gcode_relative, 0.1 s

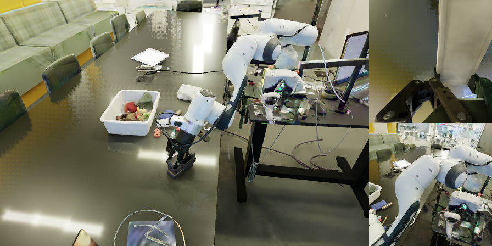R 549 684 76, 39 33 -86, -77 63 -10, 43. Camera 386 1437 833, 12 -81 -58, -99 -14 0

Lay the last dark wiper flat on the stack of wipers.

G91 G1 X0.0 Y0.0 Z0.0 A0.0 B0.0 C0.0 S9.9
